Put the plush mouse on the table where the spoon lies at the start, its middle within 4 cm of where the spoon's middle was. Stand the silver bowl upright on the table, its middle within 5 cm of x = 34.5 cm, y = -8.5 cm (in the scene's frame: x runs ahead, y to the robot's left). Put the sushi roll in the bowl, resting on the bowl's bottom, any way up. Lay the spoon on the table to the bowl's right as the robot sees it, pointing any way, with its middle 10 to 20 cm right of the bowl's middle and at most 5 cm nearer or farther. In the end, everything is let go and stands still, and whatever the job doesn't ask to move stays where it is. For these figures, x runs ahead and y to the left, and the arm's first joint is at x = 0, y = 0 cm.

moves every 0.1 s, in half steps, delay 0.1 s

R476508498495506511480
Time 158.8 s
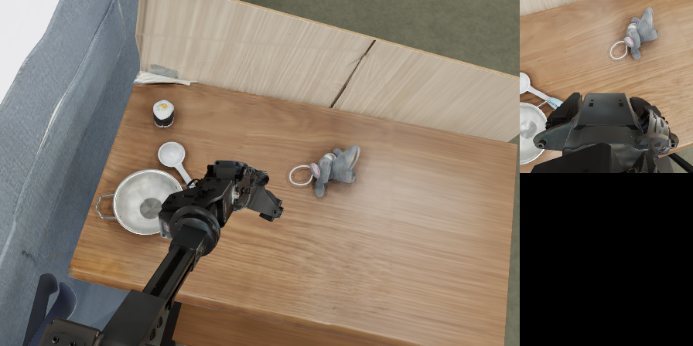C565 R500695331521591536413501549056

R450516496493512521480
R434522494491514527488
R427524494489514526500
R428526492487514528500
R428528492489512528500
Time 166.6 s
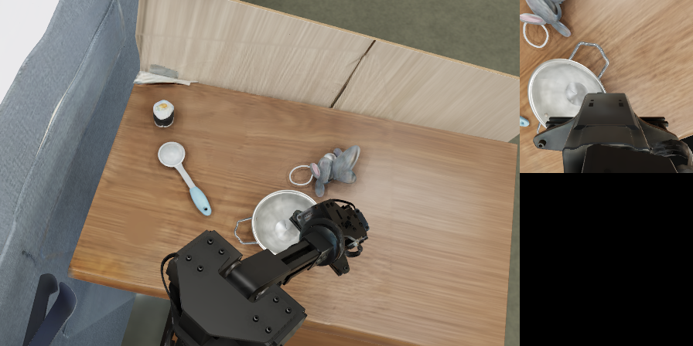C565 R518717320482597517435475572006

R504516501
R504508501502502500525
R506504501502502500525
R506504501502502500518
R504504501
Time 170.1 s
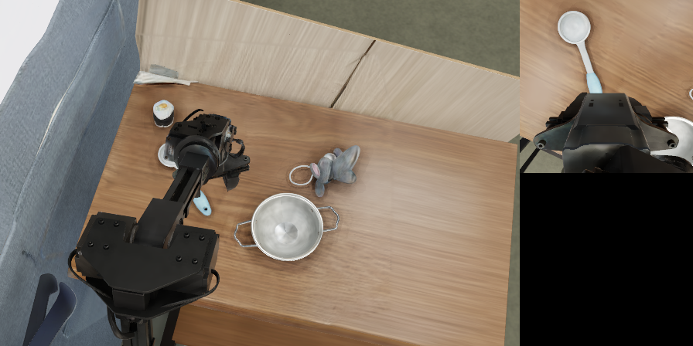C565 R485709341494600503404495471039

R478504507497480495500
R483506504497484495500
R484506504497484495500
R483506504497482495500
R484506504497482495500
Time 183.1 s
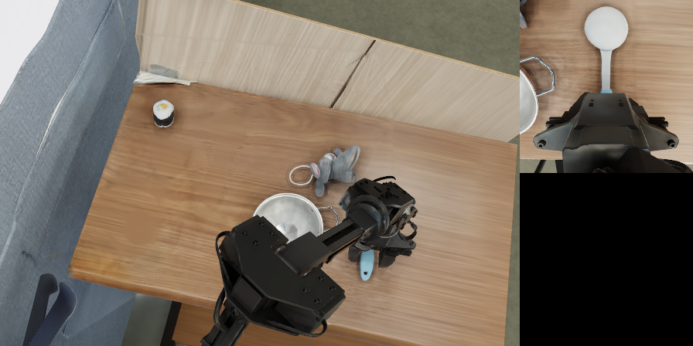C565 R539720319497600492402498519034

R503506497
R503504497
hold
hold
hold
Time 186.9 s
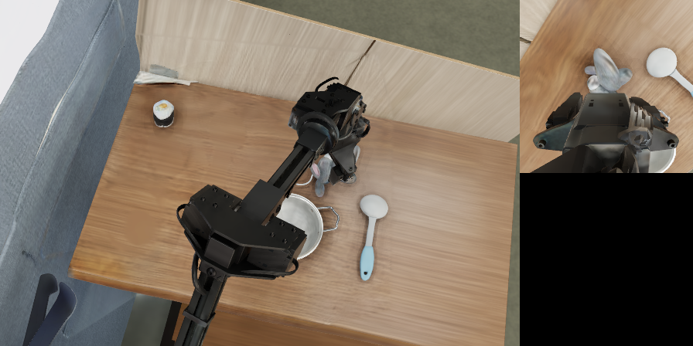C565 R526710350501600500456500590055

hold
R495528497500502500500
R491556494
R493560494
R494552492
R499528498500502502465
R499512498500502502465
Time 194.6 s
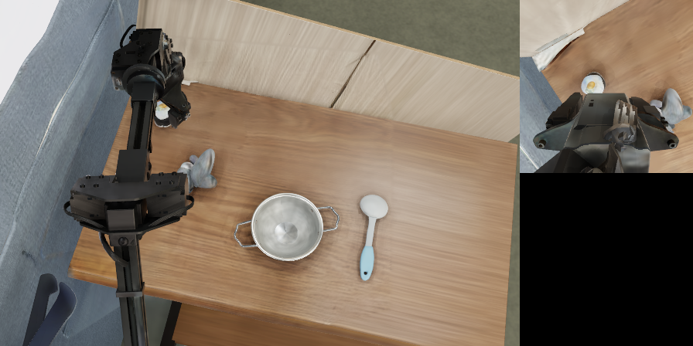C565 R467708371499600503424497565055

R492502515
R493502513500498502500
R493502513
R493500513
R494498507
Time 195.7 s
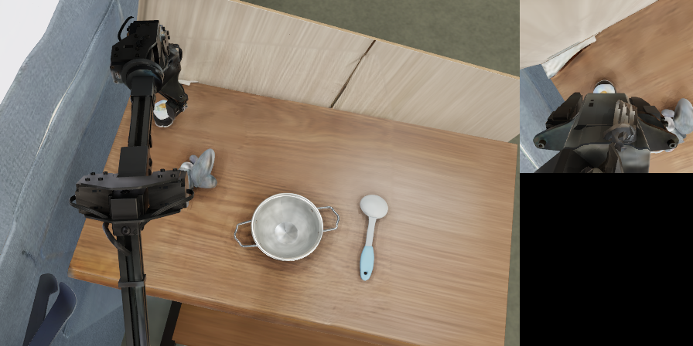C565 R466709374499600503423497564055

hold
hold
hold
hold
R499528498
R497556497502500499500
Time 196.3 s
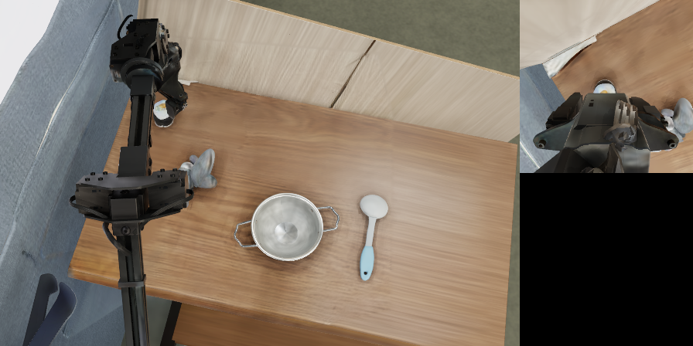C565 R466709374499600503423497564055

R497560497
R496556493
R499530498498500500460
R502514500500502500460
R502506500500502500472
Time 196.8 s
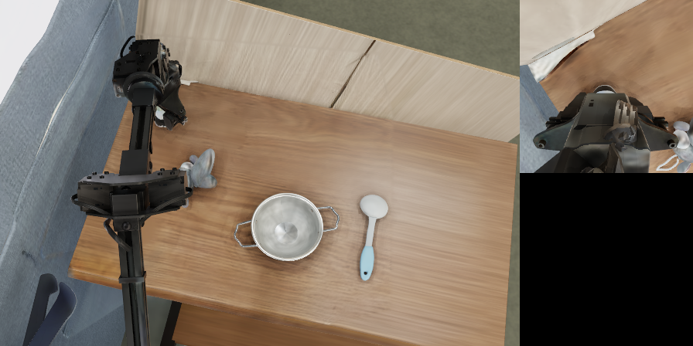C565 R465719374499600503423497563033

R502502500502502500491
R500502500502500500494
R501502502502502500494
R500502500500502500493
R500482500
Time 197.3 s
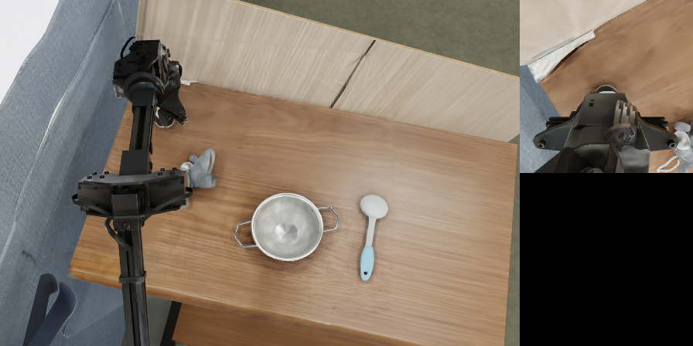C565 R465719374499600503423497563021

R500460500500500500504
R500436500
R500408502502500500490
R499432506
R499466504504500501504
R500490500
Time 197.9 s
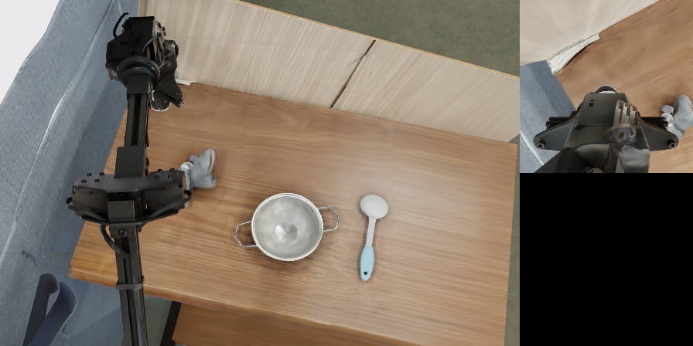C565 R465706374499600504423496563021

R500496498
R500496498
R500496498
hold
hold
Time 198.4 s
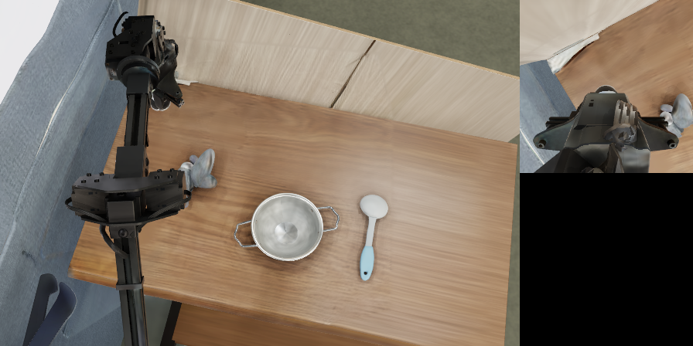C565 R465706374499600504423497563021

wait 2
R521498481
R543498459
R546494458
R558490459
R561492454
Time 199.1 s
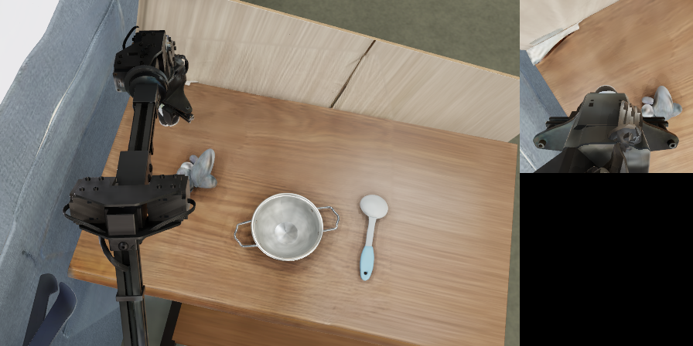C565 R471706366499600502422498562021

R563496446
R546494464
R548494465
R554496456
R563496446
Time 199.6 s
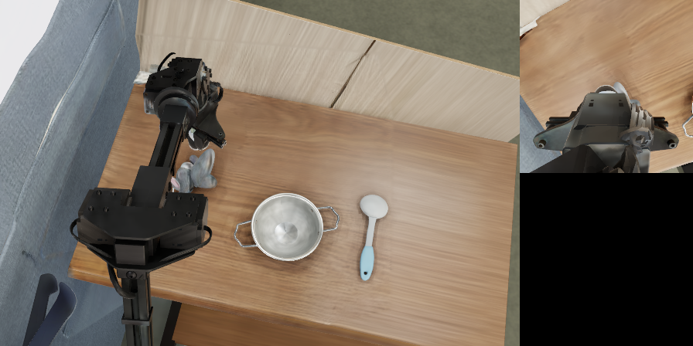C565 R481705356499600502421498562021

R549496463
R546498464
R552500455
R559502445
R549500461
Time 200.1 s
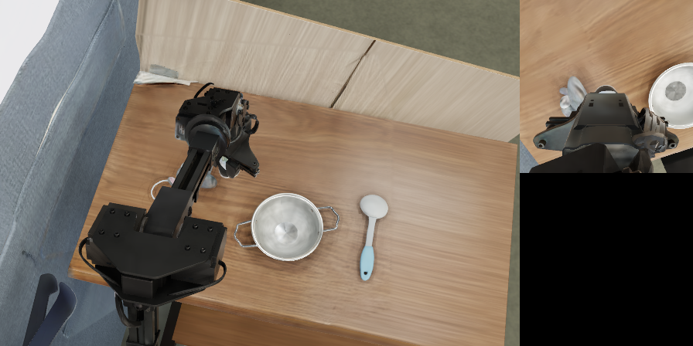C565 R493705345500600502421499561021

R547504462
R550510457
R557514446
R543508461502506500500
R534518470
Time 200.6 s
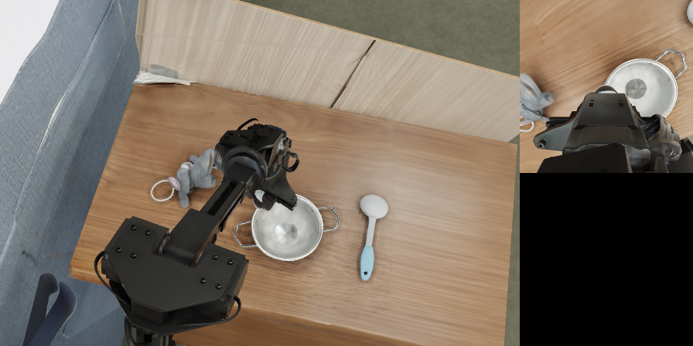C565 R505707334500600501422499562021

R530528472
R528532470
R525528473
R519524480
R514520485
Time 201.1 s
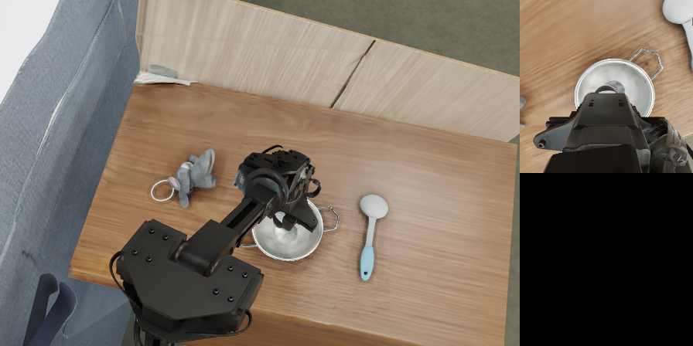C565 R510712329500600503421498561021

R507520489
R504520493
R501522494
R503522495
R504522493
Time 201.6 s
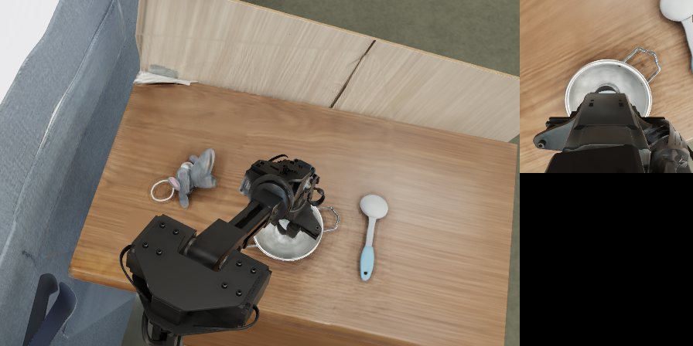C565 R511715329501600503421498562021

R504520493
R502514492500502502525
R501508494500502502525
R501506494500502500517
R503506497
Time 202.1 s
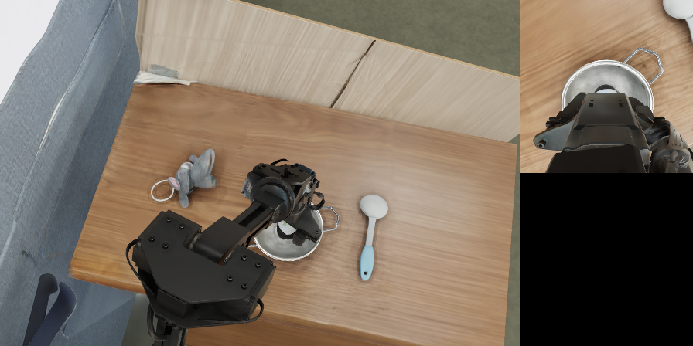C565 R511717328500600503421498561045

R503504497
R503506495
R503504497
R501502496
hold
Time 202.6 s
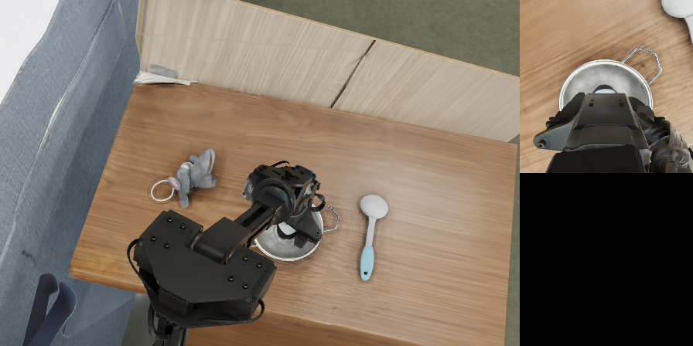C565 R511718328500600503422498562046

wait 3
R500482500
R500466500
R501442502500502500510
R501420502500502500510
R503406505502500499506
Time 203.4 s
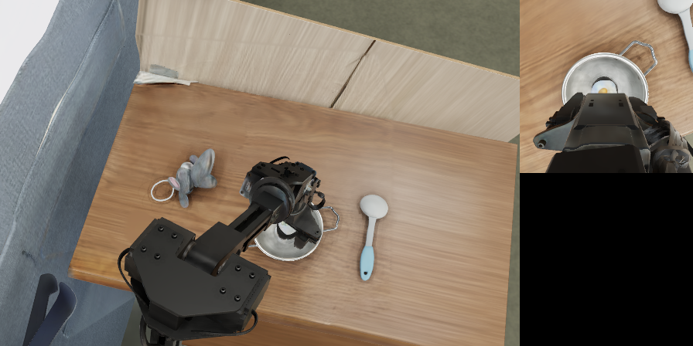C565 R511710327499600501421498562055

R505400505
R505436505
R505472505
R504492501
R502494499
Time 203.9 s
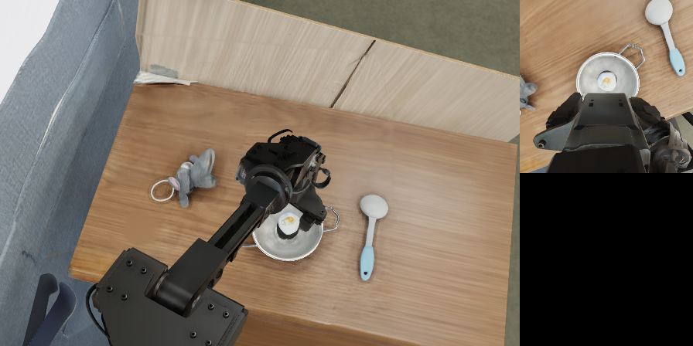C565 R511698328500600504421497562055

R500494498
R502496500
R502496500
hold
hold
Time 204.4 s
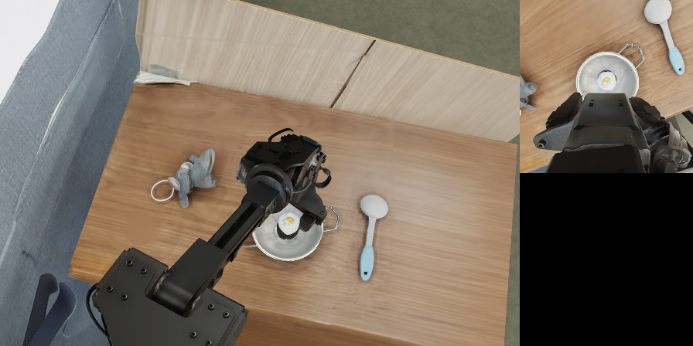C565 R511698328499600503422498562055

hold
hold
hold
hold
hold
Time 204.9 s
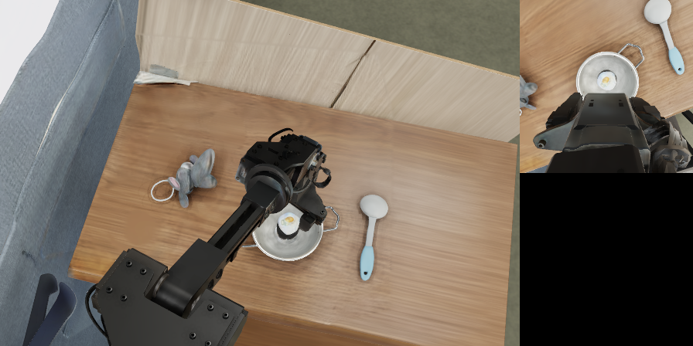C565 R511698328499600503422497562055

hold
hold
hold
hold
hold
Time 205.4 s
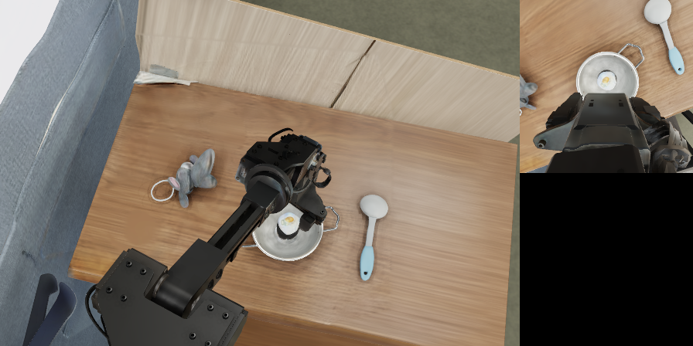C565 R511698328499600503422497562055

done
